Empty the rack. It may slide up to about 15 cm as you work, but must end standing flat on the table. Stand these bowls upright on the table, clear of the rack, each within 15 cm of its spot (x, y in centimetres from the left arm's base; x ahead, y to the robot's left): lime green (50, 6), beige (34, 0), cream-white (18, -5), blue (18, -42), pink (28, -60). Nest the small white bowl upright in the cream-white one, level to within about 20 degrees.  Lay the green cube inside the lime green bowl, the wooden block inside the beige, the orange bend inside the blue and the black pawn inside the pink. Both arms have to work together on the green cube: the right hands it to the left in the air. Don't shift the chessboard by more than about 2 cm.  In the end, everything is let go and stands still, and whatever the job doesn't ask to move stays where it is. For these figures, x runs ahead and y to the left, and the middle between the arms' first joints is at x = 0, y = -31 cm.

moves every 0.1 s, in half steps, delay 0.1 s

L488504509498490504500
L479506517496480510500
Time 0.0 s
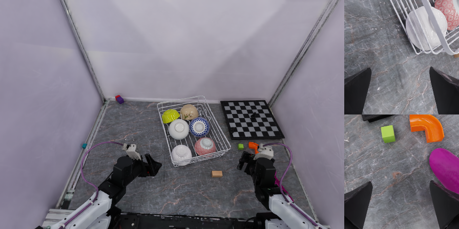C549 R595705347522545586596504473084 L478699343551541576581448472084

L498482536497476518487
L523454551497476524487
L572396583509482522487
L597358607521482517500
L612390615521480521500
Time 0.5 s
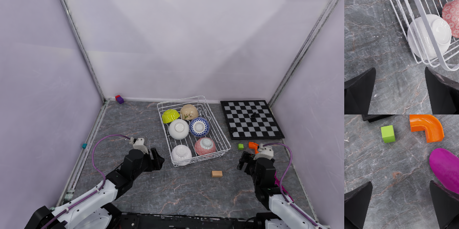C549 R595705347522545586596504473084 L484694349541548578589459479069

L616424614517480523500
L614472613512478531500
L612492613510480536500
L614488615514480533500
L620480614518484533500
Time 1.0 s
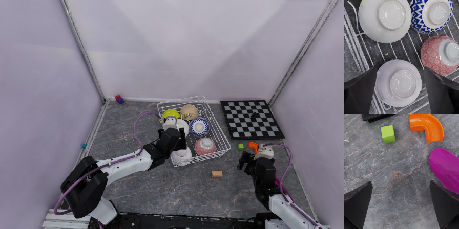C549 R595705347522545586596504473084 L510686370528549583595475483068

L624476610519488523500
L627478604521492513500
L586498574514494509500
L546514548508496510500
L513510519504496510500
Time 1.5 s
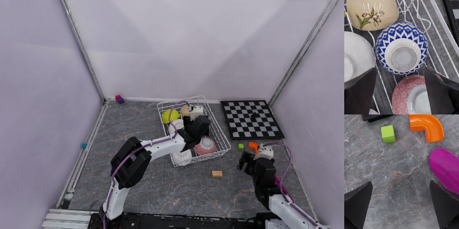C549 R595705347522545586596504473084 L534688390520544588598485486068

L505492514506496506500
L505478512506498502500
L506474510506498500500
L506476510506498500500
L506476510506498500500
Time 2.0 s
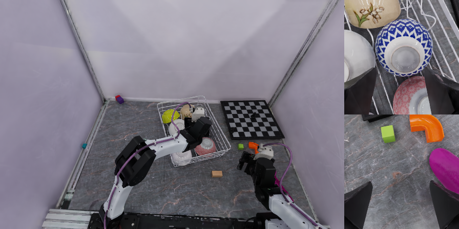C549 R595705347522545586596504473084 L534691391518545588598488486068

L504480508
L502490504
hold
L502504498
L502506498
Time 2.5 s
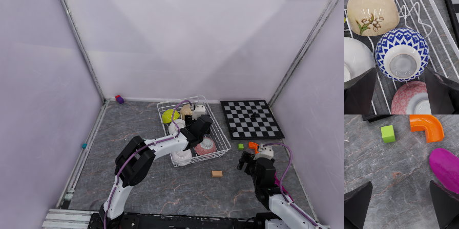C549 R595705347522545586596504473084 L535687392517542589598488487068

L502504496
hold
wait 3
L500496506504498500500
L502492510506498498500
L509506516508498500500
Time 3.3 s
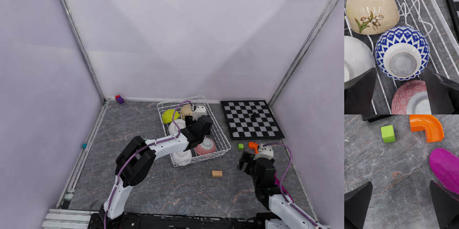C549 R595705347522545586596504473084 L535688392517543589599489487068

L519520521508498500500
L519530523506498500500
L517532523
L511518519
L509500518506500496500
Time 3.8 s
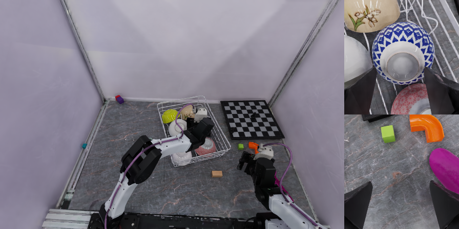C549 R595705347522545586596504473084 L536695394514543589599492488068

L507486516508498494500
L505484516506498494500
L503486514506498494500
L503488512506498494500
L500492510504498496500
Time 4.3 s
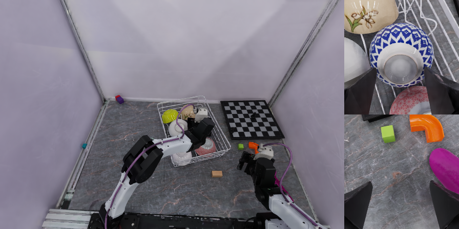C549 R595705347522545586596504473084 L537695395515542589599492488068

L501492512504498496500
L500494510
L500494508
L500496504
L500496502
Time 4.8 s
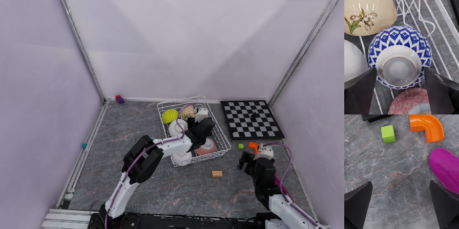C549 R595705347522545586596504473084 L538695396515541590599491488068

hold
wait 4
L496500502
L494500504
L494500504500500500463
L494500502500500500463
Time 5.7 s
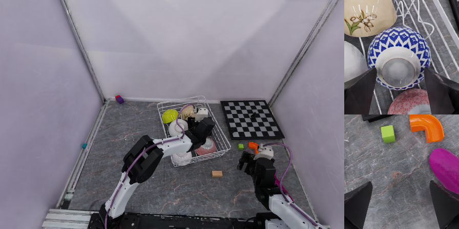C549 R595705347522545586596504473084 L538694396515540590599490488063

L494498502500500500473
L496504500498502500483
L496504500498502500483
L494504498498502500483
L494504498496502504490
L492506496494502506490
L494494496492500506490
L494484496492500508490
